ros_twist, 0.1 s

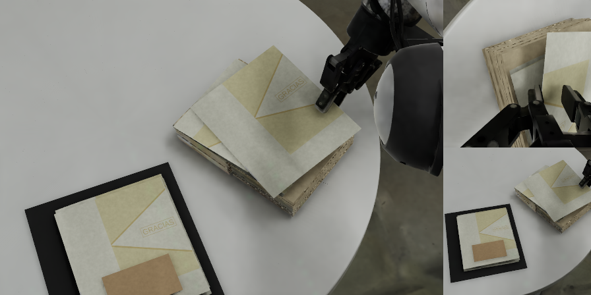R 652 -66 102, -29 49 -82, -39 72 57, 28. Camera 1 217 1032, 54 -9 -84, -17 -98 0

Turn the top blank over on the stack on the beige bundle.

twist: {linear: {x: 0.022, y: -0.030, z: 0.062}, angular: {x: -0.13, y: -0.08, z: 0.03}}
gripper: {position: 0.028}
